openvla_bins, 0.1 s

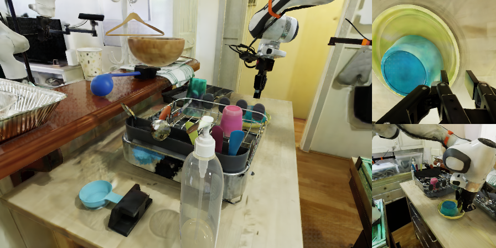R 322 -128 978, -18 96 21, 51 -9 86, 26. Camera 390, 3 -90 -44

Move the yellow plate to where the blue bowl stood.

127 134 130 128 128 128 77
